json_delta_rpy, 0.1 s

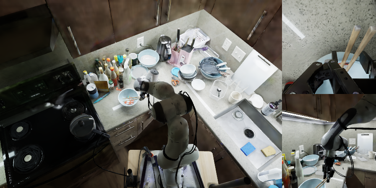R 558 227 94, -7 28 -96, -99 9 10, 44. Camera -256 219 1456, 53 0 -85, 1 -100 0

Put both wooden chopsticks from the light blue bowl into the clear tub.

{"arm": {"position": {"x": 0.4, "y": 0.2, "z": 0.1}, "grip": 0.45}}
